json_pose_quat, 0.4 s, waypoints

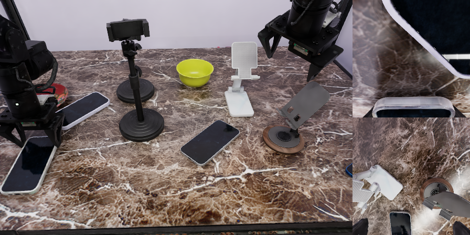R 299 -216 177, 27 -14 -95, -79 -60 -14, 94. L 243 346 15, -13 0 -99, 1 -100 0, 76. Camera -157 32 435, 75 -1 -66, -2 -100 -1
{"right": {"position": [0.299, -0.216, 0.177], "rotation": [0.001, -0.881, 0.448, -0.154], "gripper": 0.094}, "left": {"position": [0.243, 0.346, 0.015], "rotation": [0.001, 0.998, 0.003, -0.066], "gripper": 0.076}}

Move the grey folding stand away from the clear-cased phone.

{"right": {"position": [0.251, -0.246, 0.186], "rotation": [-0.034, -0.752, 0.657, -0.038], "gripper": 0.095}, "left": {"rotation": [0.001, 0.998, 0.004, -0.066], "gripper": 0.062}}
